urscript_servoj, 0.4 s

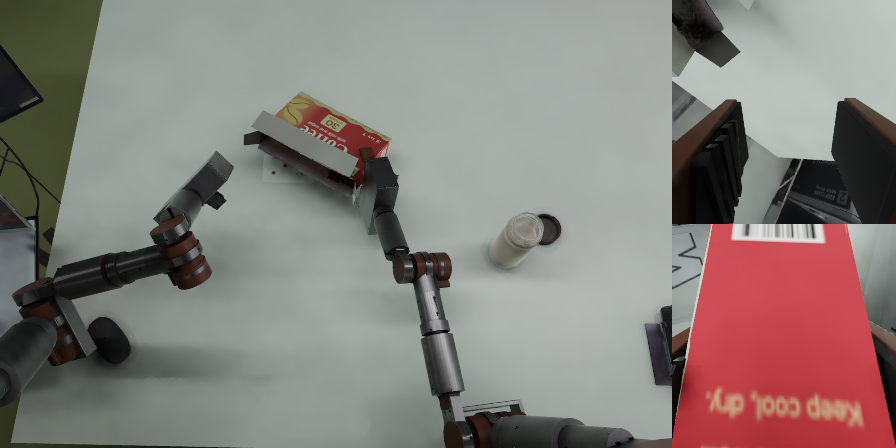R joints -81 110 96 -82 -2 16 81, 651 -92 85, 93 23 -28, -31 8 -95, 42. L joints -124 -78 149 -112 5 105 66, 564 222 186, 67 4 -74, -54 71 -45, 37. Camera 79 -39 1191, 36 1 -93, 1 -100 0
servoj([-1.4114, 1.9143, 1.6822, -1.4234, -0.0303, 0.2803, 1.4187]) # right
rq_move(105) # right
servoj([-2.1691, -1.3620, 2.6008, -1.9496, 0.0821, 1.8391, 1.1582]) # left
rq_move(125) # left

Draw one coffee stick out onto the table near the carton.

servoj([-1.4367, 1.8988, 1.6476, -1.4661, -0.0831, 0.2166, 1.4558]) # right
rq_move(112) # right
servoj([-2.1631, -1.3433, 2.6542, -1.9468, 0.0990, 1.7357, 1.3005]) # left
rq_move(127) # left
